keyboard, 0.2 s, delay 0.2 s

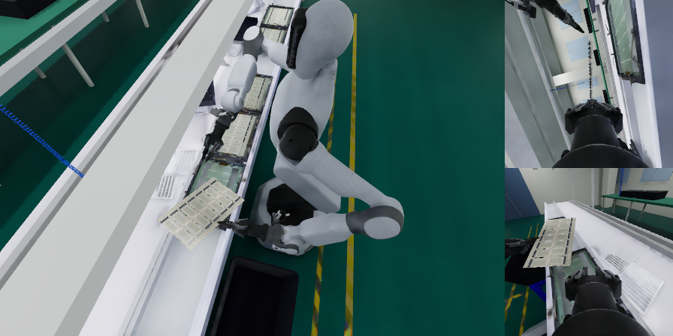R -222 904 624, -47 62 -63, -78 4 62, 23. L -130 898 315, -98 -14 16, -17 97 -19, 2. Camera 1052, 0 84 54, 100 0 0

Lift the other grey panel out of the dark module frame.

R> d1 f2 w18 i1 q1 L> d9 f2 s27 i1 q2 l1 x2
